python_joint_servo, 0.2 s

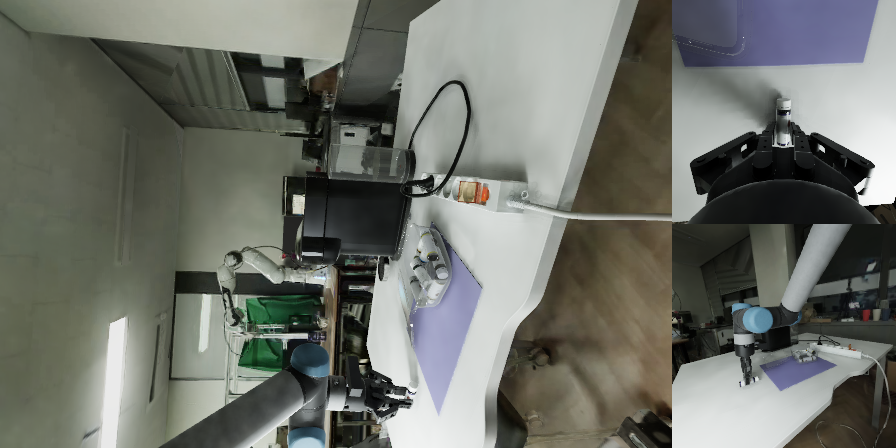R joints -170 -52 98 -137 -84 101, 599 273 29, 0 11 -99, -100 2 0, 22. Camera 50 -483 309, 88 45 -11, -7 -9 -99
arm.servo_j([-2.960, -0.906, 1.710, -2.393, -1.466, 1.770])
arm.gripper.move(0.022)

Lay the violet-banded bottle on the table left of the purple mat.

arm.gripper.move(0.050)
